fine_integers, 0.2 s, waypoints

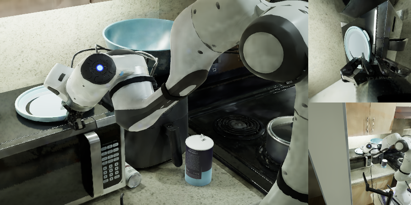R 630 254 304, 76 -3 -65, -65 2 -76, 31. Camera -458 638 904, 76 -46 -45, -52 -85 0
63048,25400,30405,-16850,17475,-8069,3128

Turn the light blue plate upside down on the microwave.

63130,25366,29683,-16883,17538,-7971,2588
